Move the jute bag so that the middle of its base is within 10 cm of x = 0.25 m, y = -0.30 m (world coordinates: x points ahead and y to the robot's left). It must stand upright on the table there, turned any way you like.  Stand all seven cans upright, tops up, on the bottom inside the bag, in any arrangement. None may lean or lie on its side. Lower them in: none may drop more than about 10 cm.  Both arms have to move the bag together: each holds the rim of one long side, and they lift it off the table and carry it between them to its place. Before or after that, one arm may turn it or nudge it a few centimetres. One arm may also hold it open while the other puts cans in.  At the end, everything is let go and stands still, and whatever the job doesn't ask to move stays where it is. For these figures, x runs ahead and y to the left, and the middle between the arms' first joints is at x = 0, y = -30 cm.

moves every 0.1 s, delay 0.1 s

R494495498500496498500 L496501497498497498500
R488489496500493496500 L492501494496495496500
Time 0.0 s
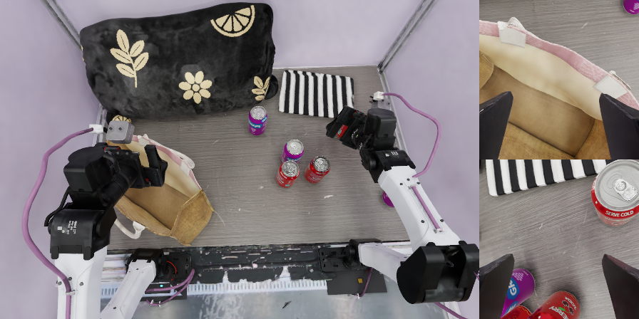C568 R579689354499561579592532477086 L441655315515557581599488490086

R475477491501485492500 L484502485491488492494
R463464488502478489500 L477502479488483488494
R456449487505473486500 L471501471484477483490
R455440487507471485500 L469499466483473480494
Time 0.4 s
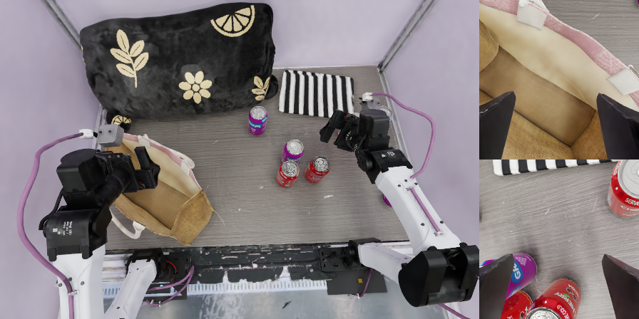C568 R571687351492564577596526488086 L435658311508563577598483504080

R455443485507470485500 L470501462481471479491
R457450482505470484500 L473504460480471478494
R460456481504472485500 L477507460480472478491
R462459481504473485500 L478508460481472478494
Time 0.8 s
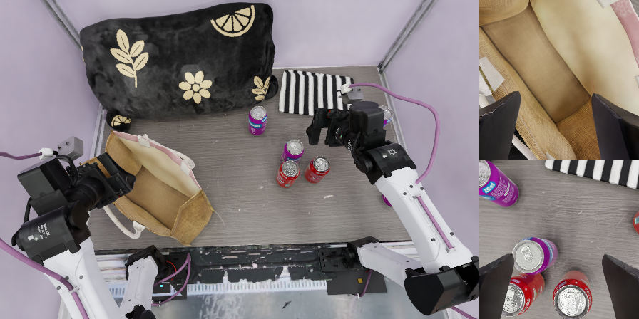C568 R557672347477560577597515518086 L421660300495576565586470541069

R471467485504478487500 L484508465484477481493
R478475488503482489500 L489508469485481482500
R489486493501489492500 L496503478490488487500
R495491496501493495500 L498499484493492490500
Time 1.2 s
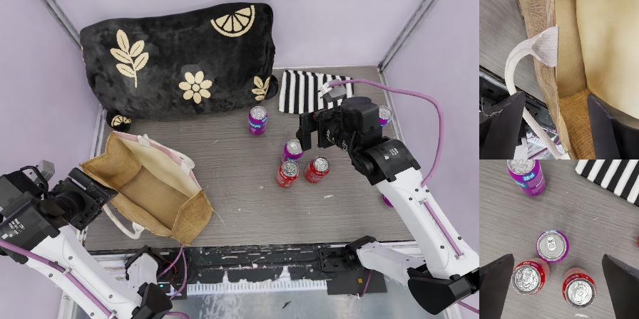C568 R548663342467560573592504538086 L413664290493587549564466569062

R497491499501496497500 L502495490497497494500
R498491500502497498500 L504493495500499497500
R497490501503497499500 L504492498
R497488502503498499500 L504492500
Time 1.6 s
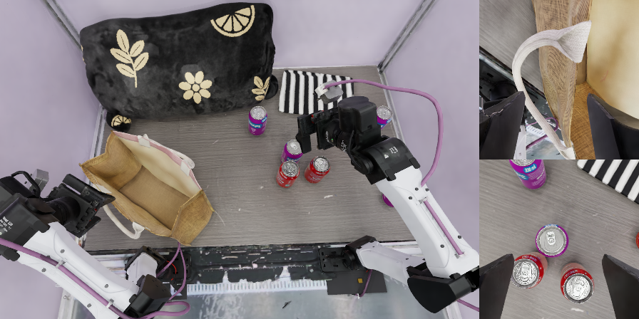C568 R548663341467563571591502541086 L412666287495590544557466575062

R497489502503498500500 L504492500
R497491502 L504492500
R499497501 L503493500
L502495500
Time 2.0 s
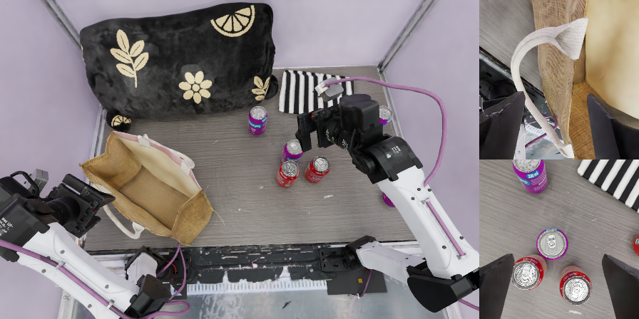C568 R547660341466561572590501543086 L413664287496589545557465575062

L502498500
hold
hold
hold
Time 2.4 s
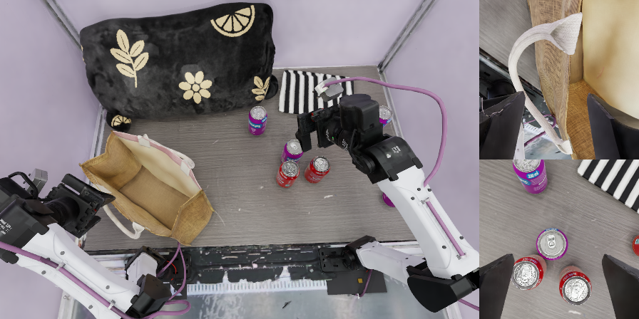C568 R547661341466561572590501543086 L413664287496589546557464574062

hold
R499502499 L503510503496503496500
R499504499499501500500 L507519506493506492500
R497509497498503500500 L510531509491508489500
R497513495497504499500 L512541511490508486500
R496519493495506499500 L511540510491505489500
R498526492493509499500 L507533511495503492500
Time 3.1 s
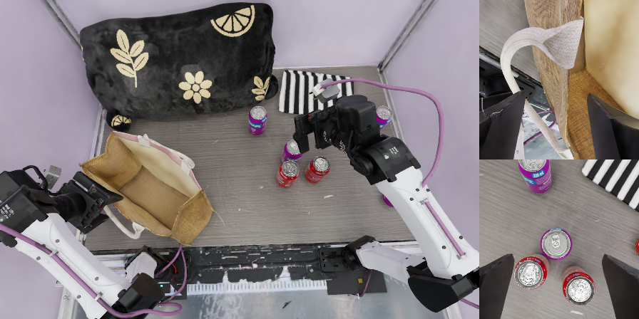C568 R545661340464561571590501544086 L416671289509592538559464572062

R499534490491512499500 L503521509498501496460
R499540488489513498500 L500514507499499497460
R499541488489514498500 L500509505499498498460
R499541488490515498500 L501508504499498498476
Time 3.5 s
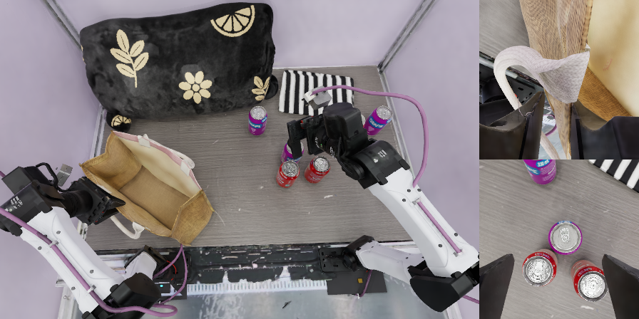C568 R541666337468565569592502540086 L417675290513592536560463571021

R500541487490515497500 L501508503498498498481
R501541486490515497500 L501509502498498498494
R501539487491516497500 L502507501498498498500
R503540486491516496500 L501506500498498498500
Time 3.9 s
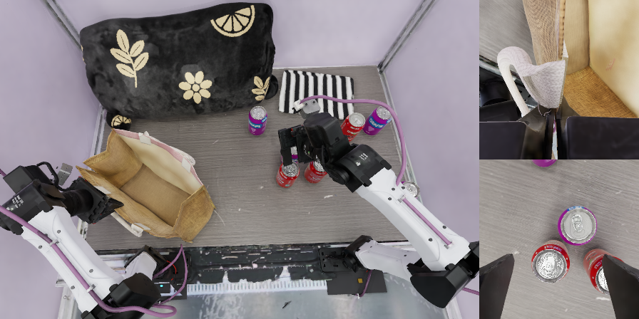C568 R538675333474571566594504533086 L417676291513592537560462571003

R503539486491516495500 L500506504497504499500
R504538487492515495500 L500505507497510500498
R506534488493514495500 L500505515497519500498
R508531489494513495500 L499503521498526501498
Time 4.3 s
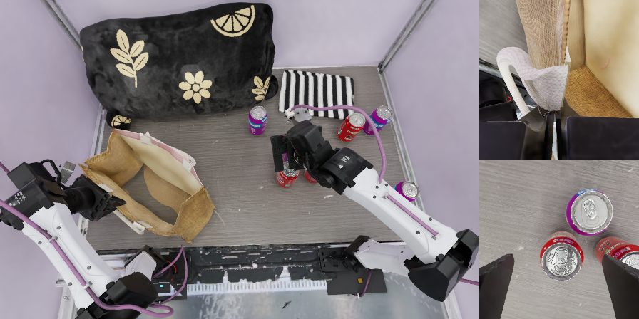C568 R535683330481576563597503525086 L418677293518592536560461570003

R509527490495512495500 L498500525501530503498
R510525491495511495500 L497499526502532505498
R511524491495510495500 L497499521503528506498
R511522491496509495500 L496498518504525506498
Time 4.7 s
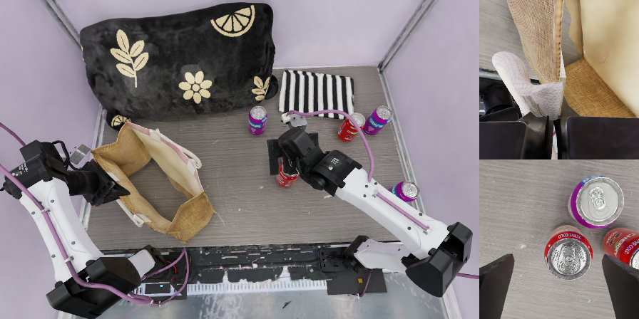C568 R534687328486578561598503519086 L420678301529592528573460556003

R512519493497508495500 L494498511504518506498
R513516493497507495500 L492498507504513506498
R514514495498506495500 L491499504504510506498
R514514495498505495500 L491499503504509506498
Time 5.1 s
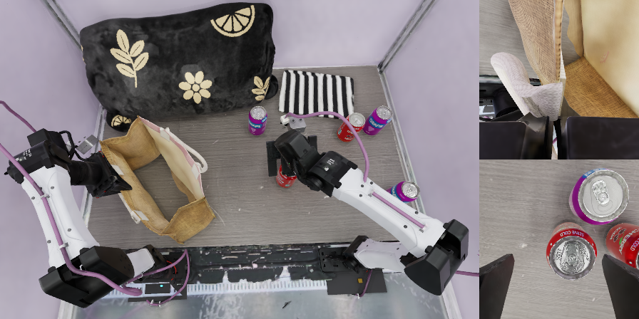C568 R533689327488579561599503516086 L421678304532591525578460547003

R513514495498505495500 L490499503504508506498
R513513495498505495500 L490499503504508507498
R511510496498504496500 L490499503504508507498
R508506498499503497500 L490499503504508507498
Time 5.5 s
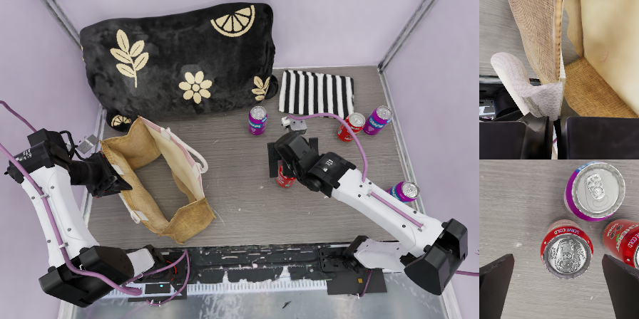C568 R535691327491580560599501514086 L421678304532591525579459547003

R504503499 L490499503504508506498
R502502500 L490499503504508506498
R501501500 L490498503504508506498
L490499503504507507498
